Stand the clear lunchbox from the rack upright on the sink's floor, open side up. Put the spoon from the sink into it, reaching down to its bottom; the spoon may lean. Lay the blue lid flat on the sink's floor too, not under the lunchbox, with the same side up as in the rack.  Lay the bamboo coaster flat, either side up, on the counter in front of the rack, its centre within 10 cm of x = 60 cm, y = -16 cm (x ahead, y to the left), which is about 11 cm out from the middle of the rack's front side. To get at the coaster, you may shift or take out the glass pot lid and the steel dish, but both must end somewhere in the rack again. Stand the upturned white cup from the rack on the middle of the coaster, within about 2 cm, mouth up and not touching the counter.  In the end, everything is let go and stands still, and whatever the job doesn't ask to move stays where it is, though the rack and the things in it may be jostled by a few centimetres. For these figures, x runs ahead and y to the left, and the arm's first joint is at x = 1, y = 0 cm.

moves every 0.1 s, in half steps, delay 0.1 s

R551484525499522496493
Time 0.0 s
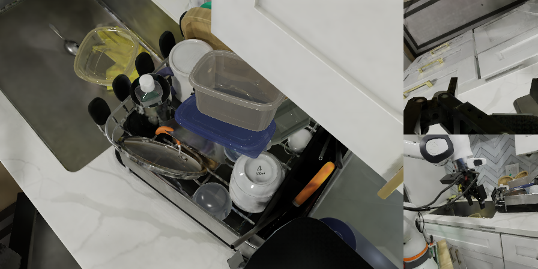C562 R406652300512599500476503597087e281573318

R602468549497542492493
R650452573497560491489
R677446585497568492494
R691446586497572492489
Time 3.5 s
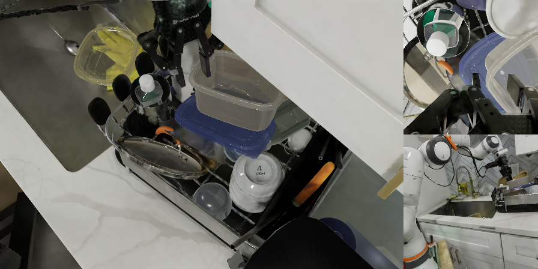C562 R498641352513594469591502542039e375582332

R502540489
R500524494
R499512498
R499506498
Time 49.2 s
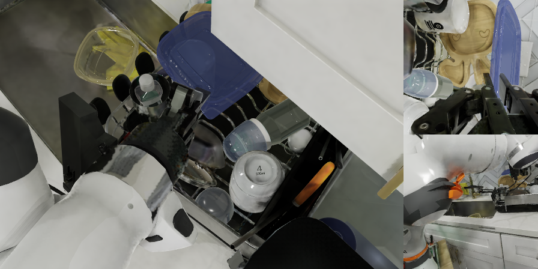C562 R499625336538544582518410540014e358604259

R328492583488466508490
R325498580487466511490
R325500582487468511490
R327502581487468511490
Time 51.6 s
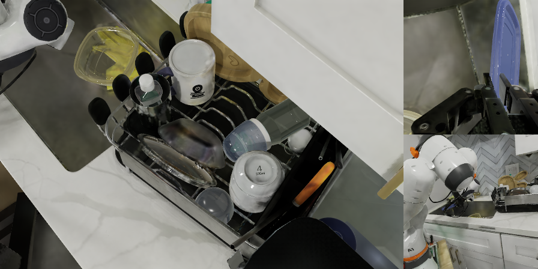C562 R395683428450561561482424562014e382598289

R481638574498488501490
R483640574501490502490
R485642567503492501490
R484642563503492503490
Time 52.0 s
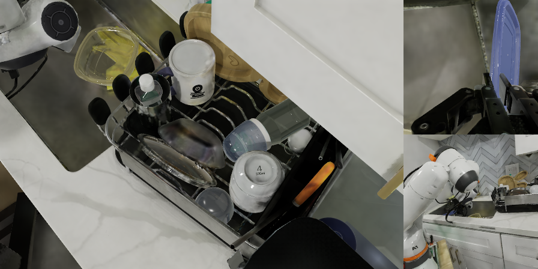C562 R391704438447564555478426564014e393604305

R482636551503494503490
R481630538503496503490e545634533
R482624527505496502490e538634519
R482620521505498502490
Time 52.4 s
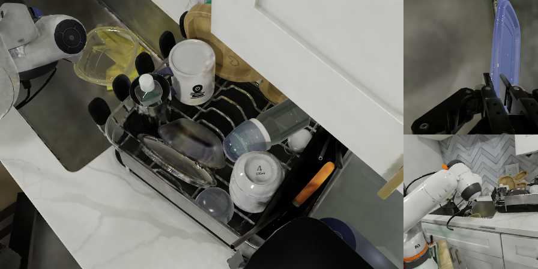C562 R387727445445565553476427564014e400619316

R488584519504502505490
R492548520
R496518518
R501502515
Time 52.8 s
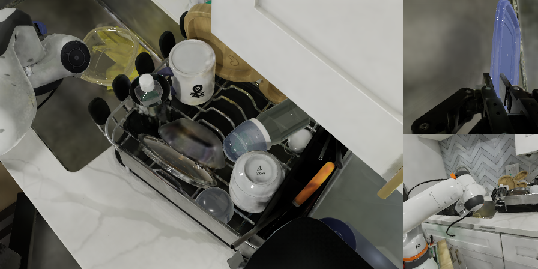C562 R385740446444563555478426563014e403632317

R501498510
R499498509
R494496506
R493496505
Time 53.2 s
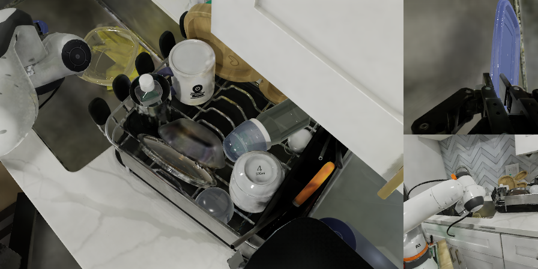C562 R386740447445563555476425562014e404633318

R494498502
hold
hold
hold
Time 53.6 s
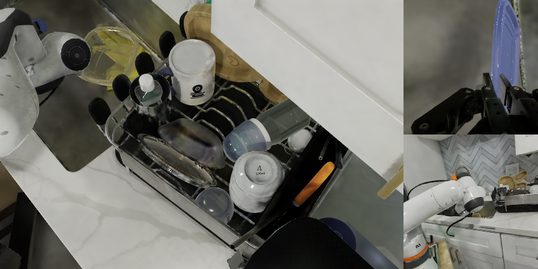C562 R385740448445563555477425562014e404634318

R501498496
R501498496
R499498496
R499498496
R499498496
R501498496
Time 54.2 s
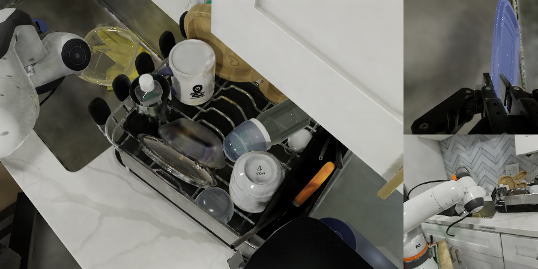C562 R385740448444563555477425562014e404634318

hold
hold
hold
hold
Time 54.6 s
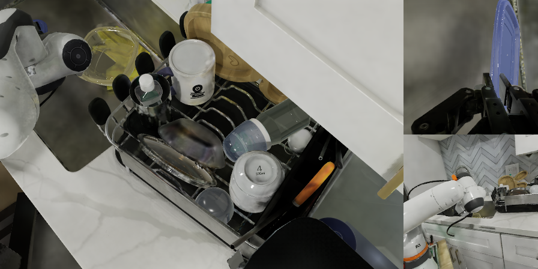C562 R386740447444562555477425562014e404634317

hold
R498520501
R498540501
R498548501
R501554502e504558499
R502542506502500499514e504552499
R503530508502500499511
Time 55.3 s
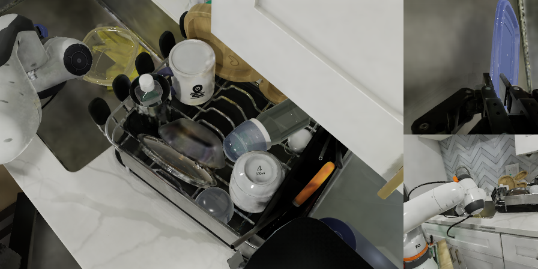C562 R385743446444563554477426563014e404636317

R503520508501502502511
R506514504
R505510502
R504508501
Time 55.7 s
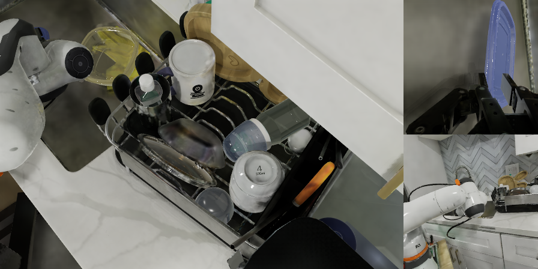C562 R385746447444562555477425562025e404641317

R503508501
R500508500
R498508501
R498506501
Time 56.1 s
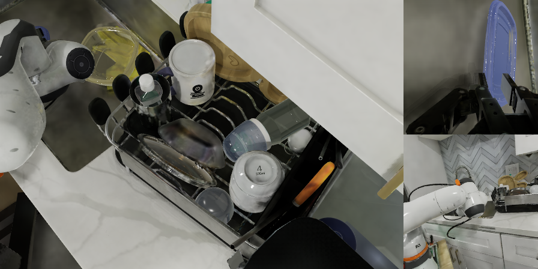C562 R385746447444562555478425562025e404641317

R499504503
R504500499
R509498495
R514496487
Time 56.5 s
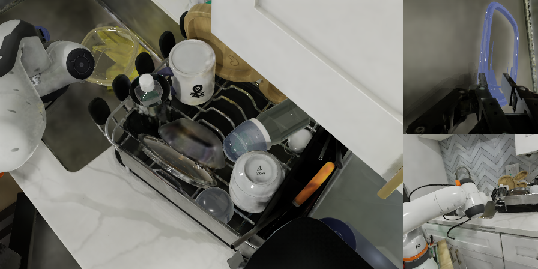C562 R385747447444562555478425562025e404642317

R521496480e498514469
R527492469e498516456
R534488463
R525484474
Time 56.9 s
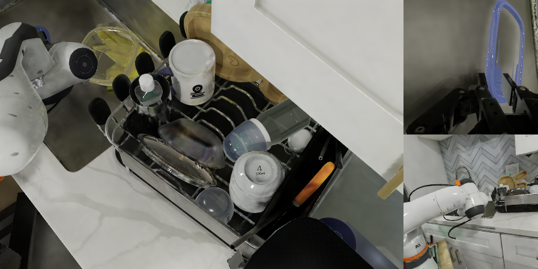C562 R388748444444564553476427564025e404642316

R516484486
R504484499
R498484505
R496484506
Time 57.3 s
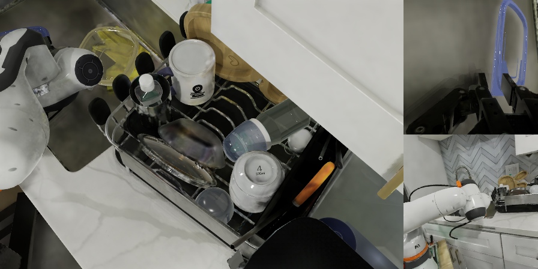C562 R391748441445564553477427564025e404643312

R498484505
R499486503
R499490498
R499494496
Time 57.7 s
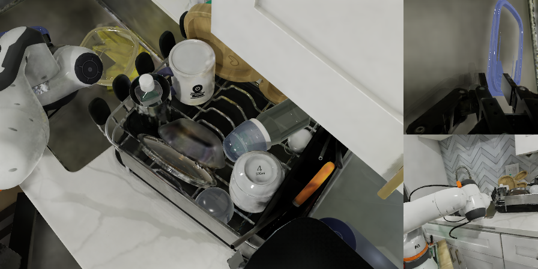C562 R391746442444563554477426563025e404643312

R499498496
R497500497
R496500499
R496498499
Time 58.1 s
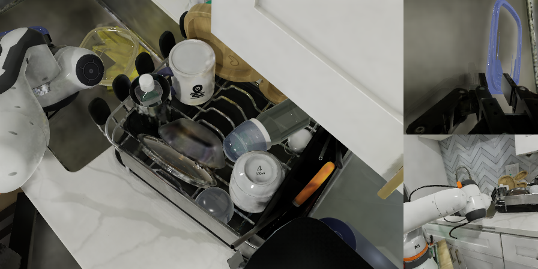C562 R391746442444562555478425563025e404644311

hold
hold
hold
hold
